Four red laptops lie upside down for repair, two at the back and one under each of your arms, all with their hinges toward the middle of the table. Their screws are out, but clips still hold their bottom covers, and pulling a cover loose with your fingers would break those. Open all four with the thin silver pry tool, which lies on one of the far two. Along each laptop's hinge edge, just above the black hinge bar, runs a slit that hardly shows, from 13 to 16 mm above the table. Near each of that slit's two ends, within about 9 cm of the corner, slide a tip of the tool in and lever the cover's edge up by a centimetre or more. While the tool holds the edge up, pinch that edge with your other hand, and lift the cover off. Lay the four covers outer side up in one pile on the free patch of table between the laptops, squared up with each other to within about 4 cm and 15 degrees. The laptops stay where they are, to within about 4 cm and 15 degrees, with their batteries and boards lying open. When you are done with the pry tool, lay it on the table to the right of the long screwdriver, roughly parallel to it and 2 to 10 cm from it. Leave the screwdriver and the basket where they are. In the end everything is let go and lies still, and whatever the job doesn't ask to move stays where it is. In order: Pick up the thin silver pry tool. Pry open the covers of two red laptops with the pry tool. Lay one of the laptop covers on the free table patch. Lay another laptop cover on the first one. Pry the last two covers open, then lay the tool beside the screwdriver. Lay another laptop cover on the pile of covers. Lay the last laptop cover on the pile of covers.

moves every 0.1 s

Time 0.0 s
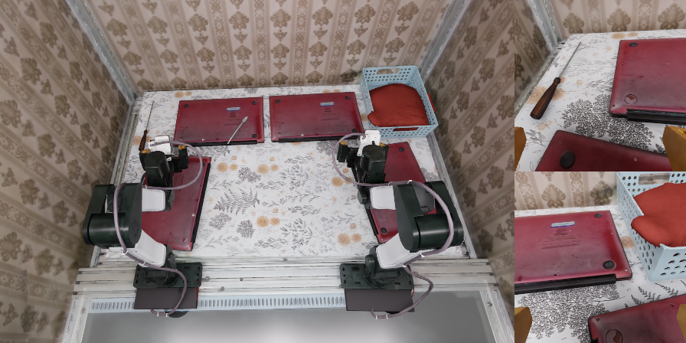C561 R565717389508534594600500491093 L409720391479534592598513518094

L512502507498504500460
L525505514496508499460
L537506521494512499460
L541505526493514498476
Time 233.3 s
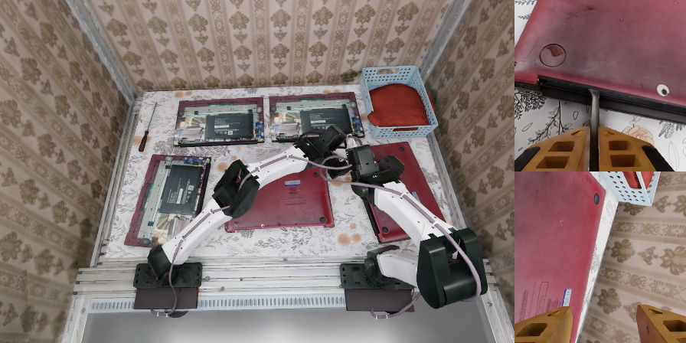C561 R584710356565555553547416529040 L559738379566573516533490406005

R486505469501510493500 L501491500500501497496
R486505471501510492500 L501488501500502496496
R481503472502508491500 L502485501501503494496
R479498475504508491500 L502482502501504492496
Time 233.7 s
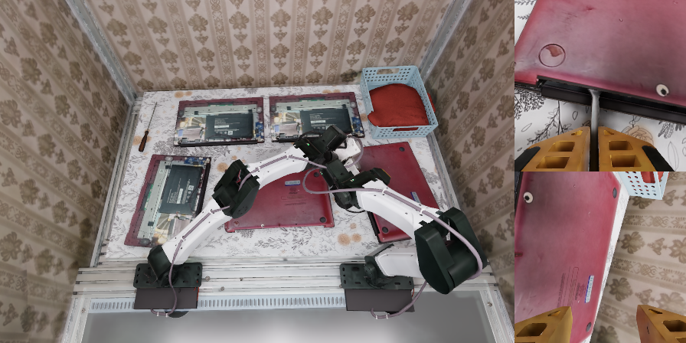C561 R576714350568553551546415528040 L559738379566573516533490406005

R485497477507509490500 L503479502501505491496
R489501479509509488500 L504473502501507489496
R499506484510509486500 L503470503501507490496
R504506489511508486500 L503468505502506490496
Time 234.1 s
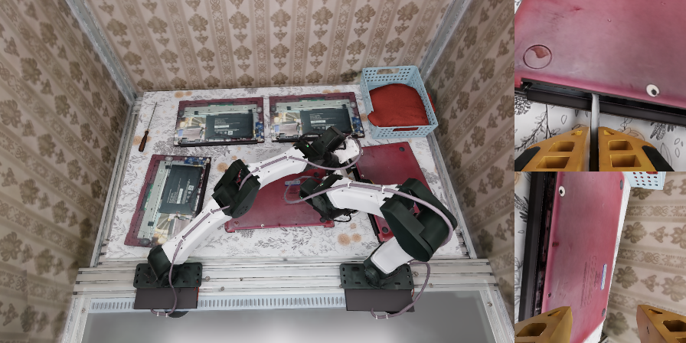C561 R568720344574546549542411520040 L560739377570571511529486405005

R506504495511506487500 L502467508503505490496
R505501497510503487500 L502466509504505490496
R505499498507501488500 L502466509505505491496
R505497498505500488500 L502466509505504492496
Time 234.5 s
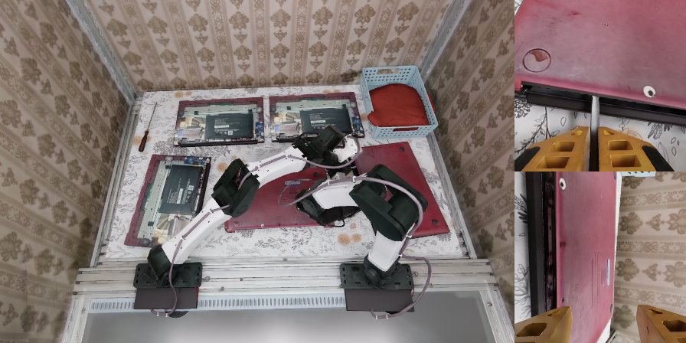C561 R568726344580537548538408508040 L560738378571570509527485405005

R505496499503500488500 L502466508505504492496
R505496499502499487500 L503465509505504492496
R504496500501499487500 L503464509505504491496
R503494501501498488500 L503463509505504491496
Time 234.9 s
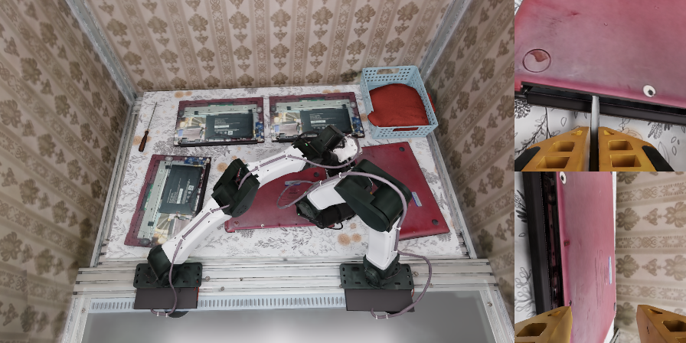C561 R569729343582532547535406503040 L560738378571569509527485405005

R502491501500497489500 L503464509505504491496
R502489500499497490500 L503464509505503491496
R502488500497496490500 L503464509505503491496
R503488500496496490500 L503464509505503491496
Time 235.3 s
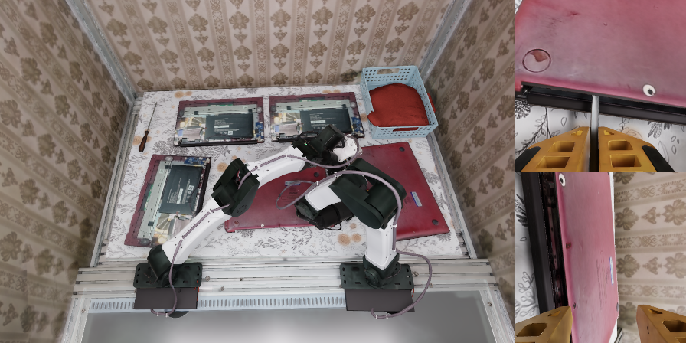C561 R569730344583530547535406499040 L560738378572569508525485405005

R503488500495496489500 L504465508505503492496
R503488500495496489500 L504466508505502493496
R503489499495497490500 L504468507505501493496
R503491499495498492500 L504471507504500494496
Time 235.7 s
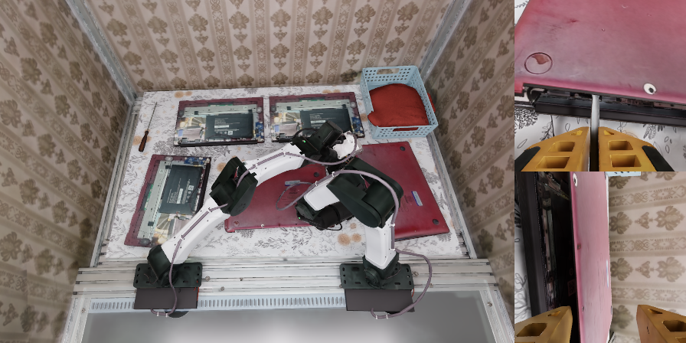C561 R569728344583527549530405501040 L561732379576565508522486403005

R502493499496499495500 L503481505503499496496
R502495498497500497500 L500503500
R502498498 L499520496497500504496
L498525495496500505496
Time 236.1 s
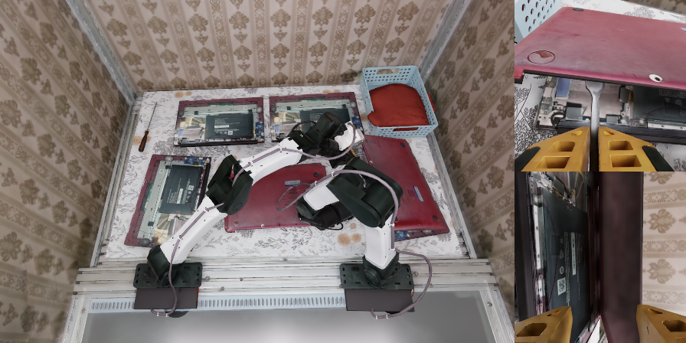C561 R570727344583525549526404504040 L562724382580560511522489403005

L498525495496500505496
L498524495497500505496
L498523495497500505496
L498523496497500505496
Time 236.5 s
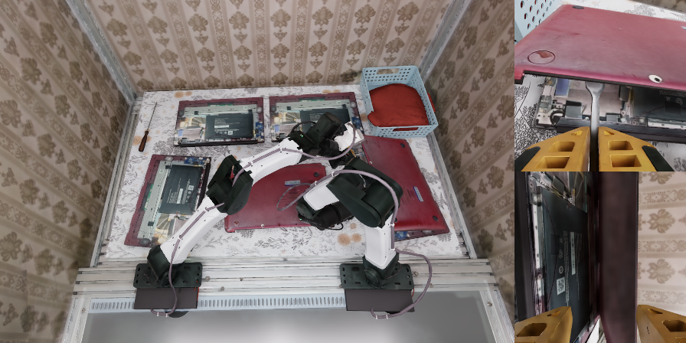C561 R570726344583525549526404504040 L562724381579560511522489403005

L498520496497500504496
L499513498498500503496
hold
L501494501
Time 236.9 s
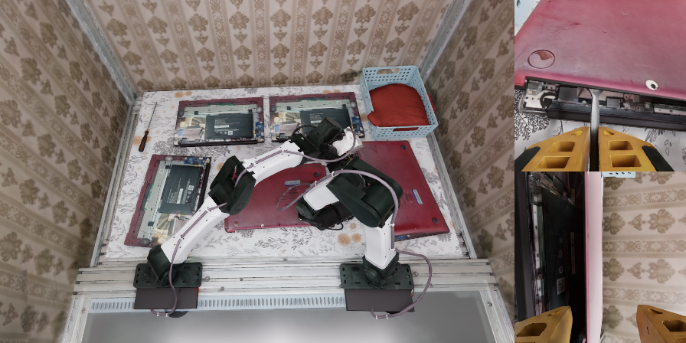C561 R570726344583525549526404504040 L560731380576564508522486404005

L502492502
L502493502
L501493502
L501494501
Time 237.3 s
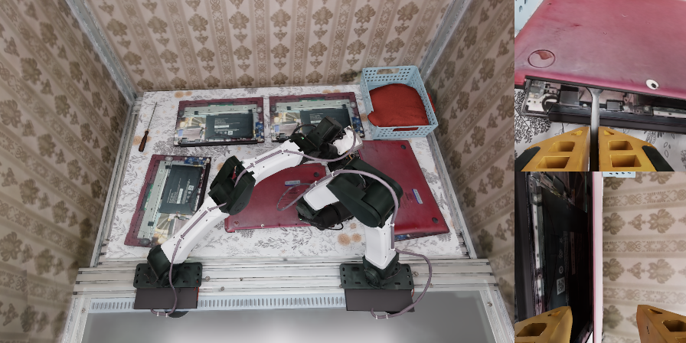C561 R570726344583525549526404504040 L561730381576564509522486403005

L501496501
L501496501
L500496501
L500497501
L500497500
R501502500500501503500 L501497500
R502503501499502505500 L501497500
R502503501500502507500 L500497501
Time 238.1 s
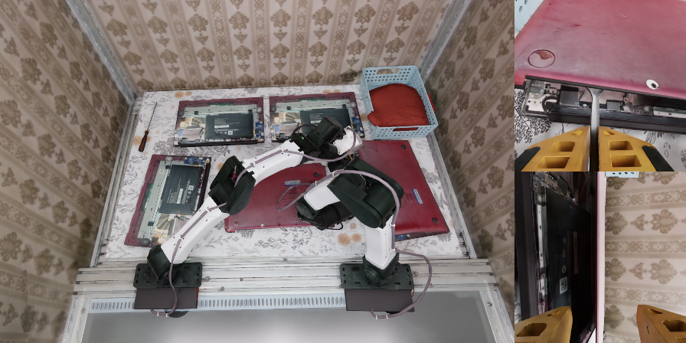C561 R569727344583527549528404505040 L561730381576564509522486403005

R504503502500502507500 L500497501
R507504501500502507500 L500497501
R510506502499502505500 L500497500
R511506504500501503500 L500497500
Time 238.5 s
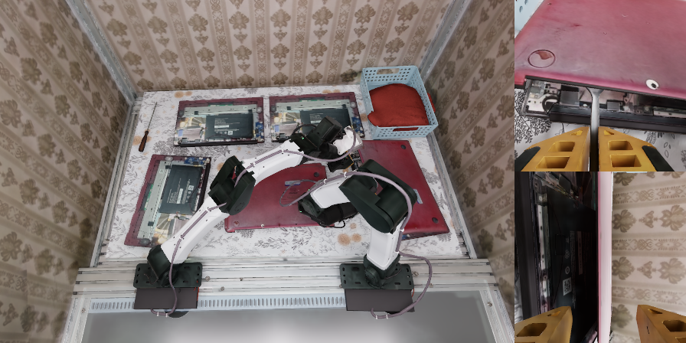C561 R571727344582532547534406505040 L561730381576564509522487403005

R512507507 L500498500
R512506508 L500498501
R512504510 L500498500
R512503512504498500500
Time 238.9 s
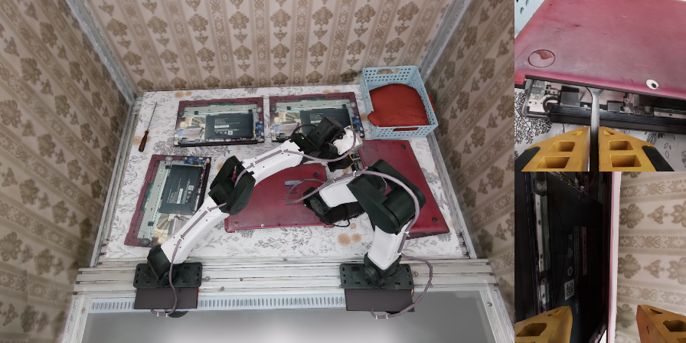C561 R575730345583535544536407508040 L561730381577564509522487403005

R512501513504498500500
R512500514505498499500
R509499514505498499500 L500498500
R508498513506498498500 L500497500
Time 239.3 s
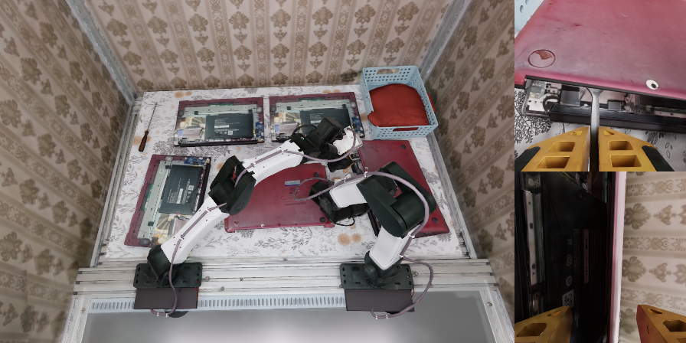C561 R578732346582537543537408509040 L561730381576564509523487403005

R505496511506498498500 L500497500
R503494509506498498500 L500497500
R502493508506499498500 L500497500
R502492506506499497500 L500497500
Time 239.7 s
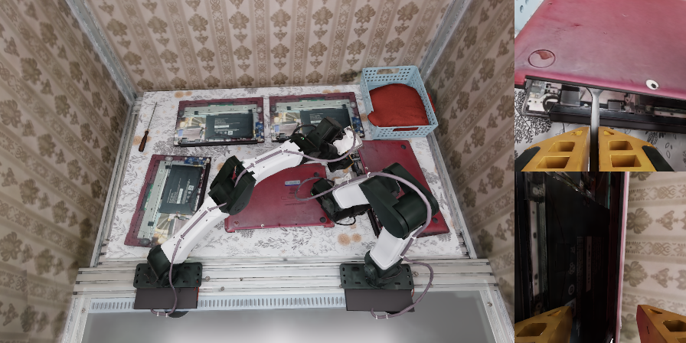C561 R579733348581538545537408510040 L561730381576564509523487403005

R503493505506500497460 L500497500
R503493504507500497460 L500497500
R503494503506501498482 L501497499
R499504500502501504500 L501496499
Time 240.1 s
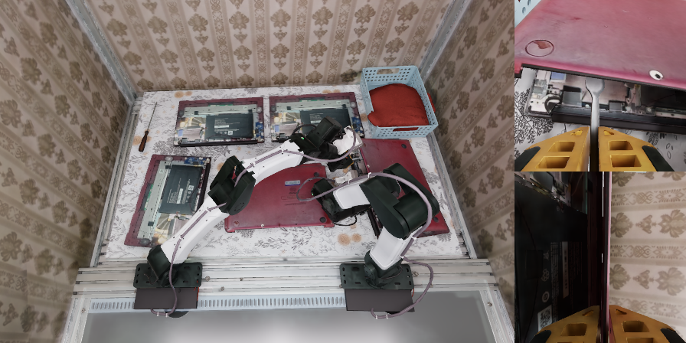C561 R580729349583528548529404507003 L561730381577564510523487403005

R498508500501502507500 L500498499
R498509500501502507500
R498508500501502507500 L500502498
R498504500501502506497 L500502498
R498501500501501505497 L500502498
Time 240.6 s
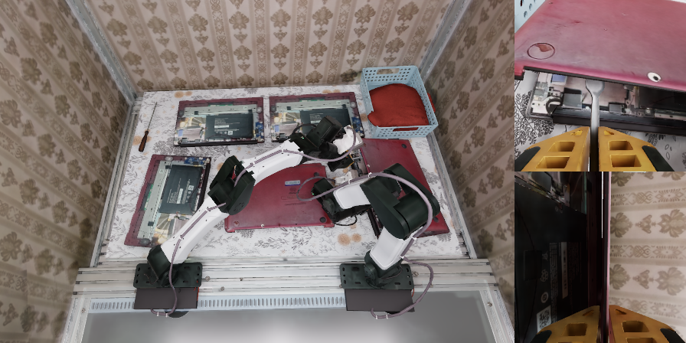C561 R581729349583528548529404506003 L561729381577563510523488403005

R498494500501501502497 L500502499
R498488500501501499497 L500502499
R497482500502501494497
R497476500502501490497
